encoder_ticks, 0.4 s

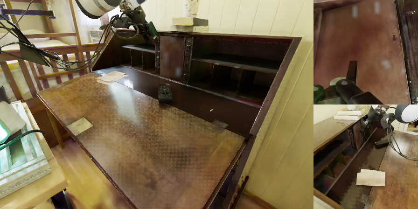R joints -9 5 3 -134 -22 177 24, 649 -45 200, 58 -9 -81, 14 99 0, 70. Camera 88 -655 286, 61 63 -48, 72 -70 0
1944,2104,2079,523,1793,4059,2324,70

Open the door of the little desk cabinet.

2048,2228,1965,611,1649,4095,2493,70
